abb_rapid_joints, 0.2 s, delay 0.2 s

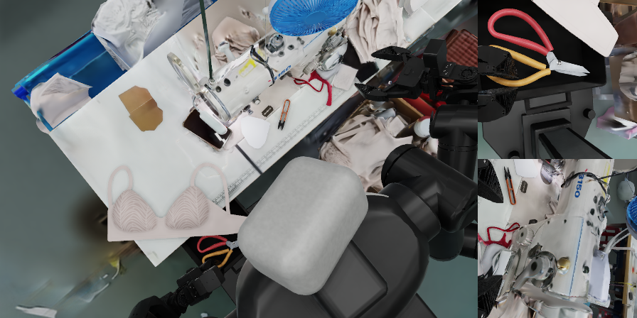R joints 31 -7 -60 -140 -2 43 77, 271 -445 193, 77 29 -57, 36 -93 1, 92. L joints 57 79 -8 -137 -3 20 -26, 84 186 -30, -5 -51 -86, -100 9 0, 11. Camera 156 56 1075, 14 -11 -99, -61 -79 0
T_ROB_R: MoveAbsJ [30.9,-6.5,-60.4,-139.9,-1.6,42.9,77.3], vmax, fine, tool0;
T_ROB_R: g_MoveTo 92.4;
T_ROB_L: MoveAbsJ [56.9,78.9,-8.5,-137.1,-2.6,20.0,-25.8], vmax, fine, tool0;
T_ROB_L: g_MoveTo 10.9;

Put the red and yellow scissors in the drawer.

T_ROB_L: MoveAbsJ [44.2,65.8,-19.1,-129.9,-5.7,22.3,-27.6], vmax, fine, tool0;
T_ROB_L: g_MoveTo 0.0;
